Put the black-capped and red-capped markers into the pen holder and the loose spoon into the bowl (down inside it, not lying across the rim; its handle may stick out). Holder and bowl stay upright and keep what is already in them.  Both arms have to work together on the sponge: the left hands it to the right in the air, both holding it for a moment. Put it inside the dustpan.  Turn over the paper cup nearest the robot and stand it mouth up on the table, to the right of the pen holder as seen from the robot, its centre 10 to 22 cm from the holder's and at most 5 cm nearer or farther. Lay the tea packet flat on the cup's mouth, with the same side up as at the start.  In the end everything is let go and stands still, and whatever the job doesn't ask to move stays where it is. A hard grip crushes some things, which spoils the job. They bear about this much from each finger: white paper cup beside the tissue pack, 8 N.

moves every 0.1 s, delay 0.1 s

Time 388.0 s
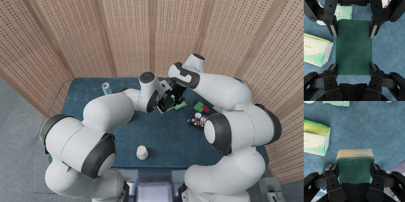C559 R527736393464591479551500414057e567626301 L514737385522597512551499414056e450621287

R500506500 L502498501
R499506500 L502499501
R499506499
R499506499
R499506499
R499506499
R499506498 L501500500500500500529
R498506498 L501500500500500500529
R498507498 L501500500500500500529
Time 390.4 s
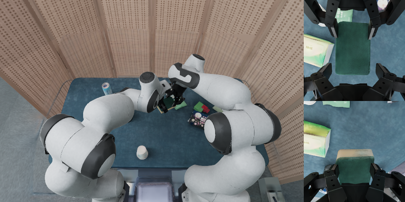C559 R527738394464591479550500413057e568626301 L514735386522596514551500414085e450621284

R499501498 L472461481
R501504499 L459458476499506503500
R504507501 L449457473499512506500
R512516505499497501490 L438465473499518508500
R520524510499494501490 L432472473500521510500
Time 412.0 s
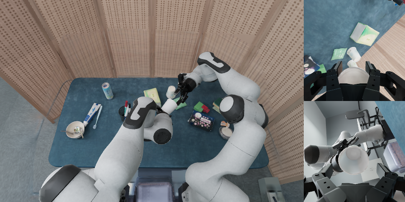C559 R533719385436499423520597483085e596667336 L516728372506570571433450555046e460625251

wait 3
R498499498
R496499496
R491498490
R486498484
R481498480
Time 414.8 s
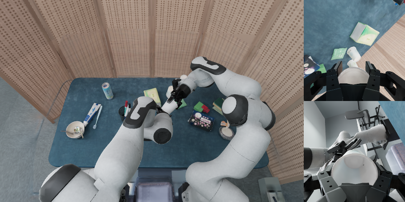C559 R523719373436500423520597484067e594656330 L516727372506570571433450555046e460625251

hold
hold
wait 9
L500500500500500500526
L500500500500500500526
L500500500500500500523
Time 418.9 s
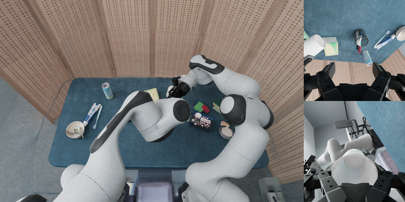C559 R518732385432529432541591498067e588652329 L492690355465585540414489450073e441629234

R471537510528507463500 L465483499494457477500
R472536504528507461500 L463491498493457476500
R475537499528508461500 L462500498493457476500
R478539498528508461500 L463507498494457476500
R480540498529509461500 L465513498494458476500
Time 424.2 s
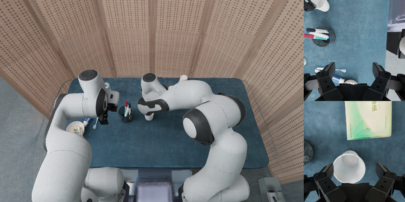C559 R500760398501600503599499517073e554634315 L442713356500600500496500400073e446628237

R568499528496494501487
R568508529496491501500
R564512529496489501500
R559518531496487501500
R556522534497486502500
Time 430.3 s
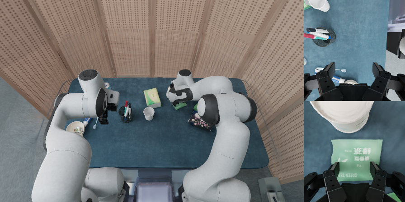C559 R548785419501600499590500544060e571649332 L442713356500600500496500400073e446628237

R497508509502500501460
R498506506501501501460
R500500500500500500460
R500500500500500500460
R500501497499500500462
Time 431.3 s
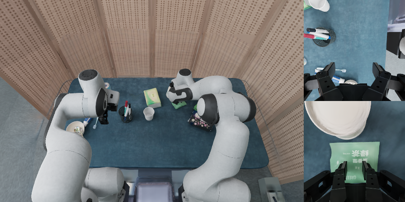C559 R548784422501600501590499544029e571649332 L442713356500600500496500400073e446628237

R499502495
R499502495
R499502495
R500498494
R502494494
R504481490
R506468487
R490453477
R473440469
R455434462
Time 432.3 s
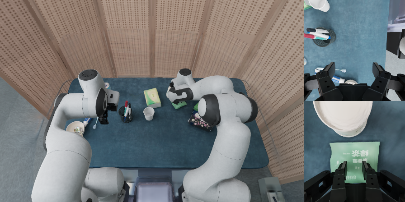C559 R546780420500600501590499544029e570646329 L442713356500600500496500400073e446628237

R443433456499502500490
R439438454499504500490
R439443454498505499490
R440449455498506499490
R440453457498506499490
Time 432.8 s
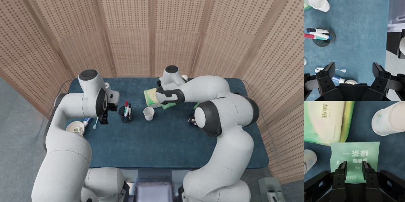C559 R521762408500600500591500542029e562636318 L442713356501600500496500400073e446628237

R439459458499506500490
R438463458499506500490
R447475463499506500490
R456486468499505500490
R476495479498504500490
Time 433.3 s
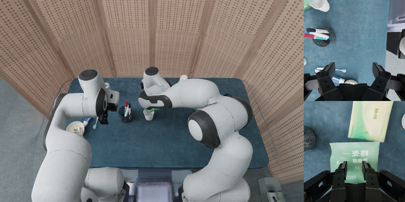C559 R496754395500600501593500537029e555631311 L442713356501600500496500400073e446628237

R492499488498503500490
R502498495
R504496499
R504494500
R503493501
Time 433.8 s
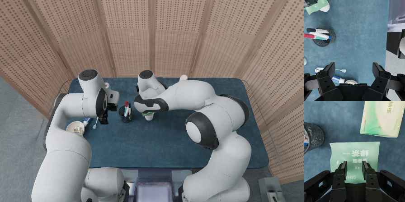C559 R493755392500600499593500535029e554632311 L442713356501600500496500400073e446628237

R503493501
R503493501
R502493500
R501493500
R500493499
R500493499
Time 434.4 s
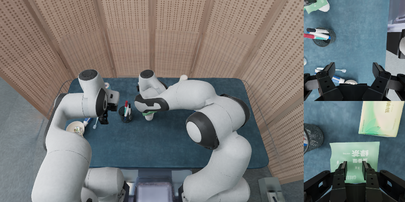C559 R493755392499600499594501534029e554631311 L442713356501600500496500400073e446628237

R501495499
R501497498
hold
hold
R500502499
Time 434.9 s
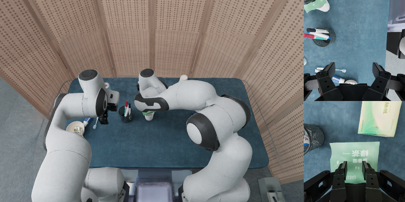C559 R494753392500600499594501534029e554631310 L442713356501600500496500400073e446628237

R499502499
R499502499
R499502499
R499502499
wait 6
R500504500
R502507500
R502515500
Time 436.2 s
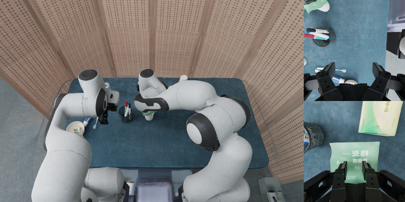C559 R494754391500600498594501535029e554631310 L442713356501600500496500400073e446628237

R501523501
R501526503
R501527506
R501522508503500500490
R501517508504500500490
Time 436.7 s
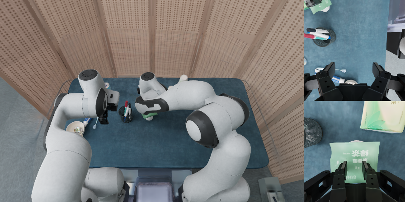C559 R494761390499600496594502535029e554633313 L442713356501600500496500400073e446628237

R500510508504501499490
R500506508504501499490
R500504508504501499524
R501503508504501499524
R501503509504501499524
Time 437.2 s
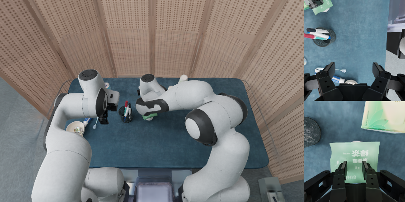C559 R494763389499600496593502536036e554634314 L442713356501600500496500400073e446628237

R501503509504501499516
R501503507503501500507
R500503504
R500502502
hold
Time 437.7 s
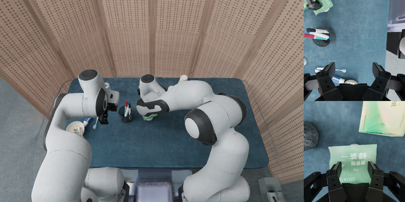C559 R494763392500600499594501535052e553634315 L442713356501600500496500400073e446628237

hold
hold
hold
hold
hold
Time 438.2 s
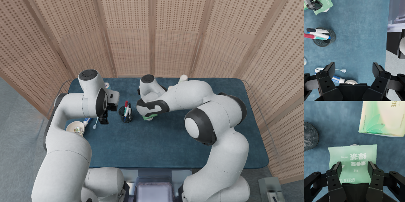C559 R494764392500600499594501535052e553634314 L442713356501600500496500400073e446628237

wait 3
R500495500
R500491500
R500480500
R501468500
R513453494500510500533
R526442486499521500533
R544439477498532500530
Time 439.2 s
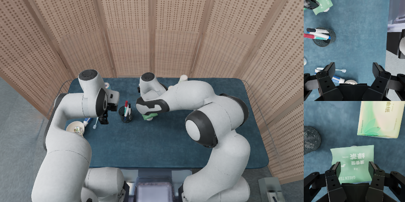C559 R495755393498600501596501528063e554630308 L442713356501600500496500400073e446628237

R558440468498539499522
R566446462498543499513
R569450458498544499500
R570454456499545499500
R570456456499546499500
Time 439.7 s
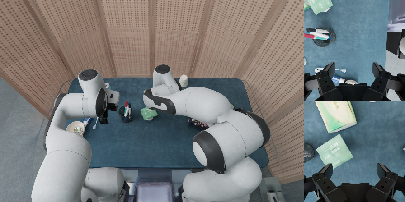C559 R518735385499600502596502470085e556622284 L442713356501600500496500400073e446628237

R570458456499546500500
R569459456499546501500
R567460457499546501500
R566460457500546501500
R558463460500542501500e490510436
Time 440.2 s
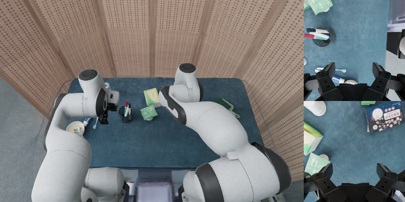C559 R545721375501600503563502423085e554620261 L442713356501600500496500400073e446628237

R551467462500538502500e490512444
R535475468499528502500
R523482474499521502500
R510490481498512502500
R502495485498506502500
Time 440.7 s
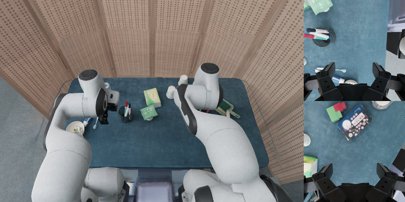C559 R558713368502600505536504407085e552622249 L442713356501600500496500400073e446628237

R497498488498503502500
R496499489498502502500
R496499490498501502500
R496498490498501502500
R496498491
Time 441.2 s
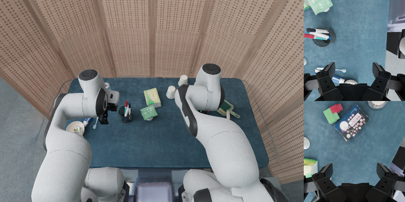C559 R557713366501600504534503406085e551623247 L442713356501600500496500400073e446628237

R498498494
R499499497
hold
hold
hold
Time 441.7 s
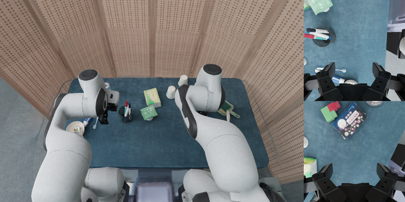C559 R557713365500600503533503406085e550624245 L442713356501600500496500400073e446628237

hold
hold
hold
hold
hold
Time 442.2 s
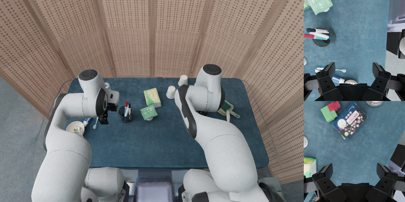C559 R557713365500600503534503406085e550624245 L442713356501600500496500400073e446628237

hold
hold
hold
hold
hold
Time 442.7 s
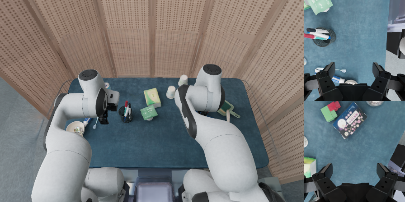C559 R557713365500600503534503406085e550624246 L442713356501600500496500400073e446628237

hold
hold
hold
hold
hold
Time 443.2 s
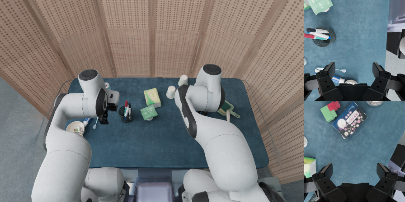C559 R557713365500600503534503406085e550624246 L442713356501600500496500400073e446628237

done
